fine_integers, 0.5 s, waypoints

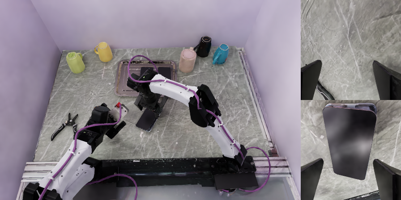R 282 47 57, 13 -13 -98, -53 -85 4, 84. L 231 249 82, 70 -17 -70, -60 -67 -43, 85. Camera -187 61 965, 51 -2 -86, -7 -100 -2
28247,4651,5717,29285,-8392,2427,8421,23138,24870,8238,-24900,11852,-11437,8516

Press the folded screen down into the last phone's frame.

28376,4808,4708,29076,-8436,2210,8540,23094,24888,8200,-24913,11860,-11403,8540
